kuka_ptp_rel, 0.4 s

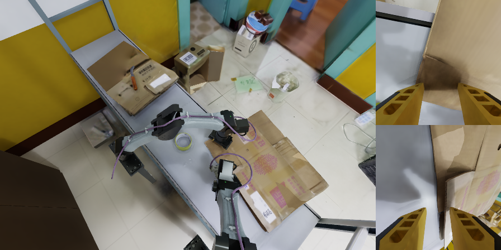R joints 38 97 51 -29 21 -42, 293 -148 41, 41 -13 -90, 88 -20 43, 36. L joints -33 144 123 -69 0 -44, 405 36 19, 0 0 -100, 19 -98 0, 55. Camera 63 -106 914, 29 33 -90, 75 -66 0

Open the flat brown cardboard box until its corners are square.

R: PTP_REL {A1 -2.48, A2 1.16, A3 2.35, A4 1.29, A5 0.20, A6 -3.55}
R: GRIP(35.3)
L: GRIP(55.6)
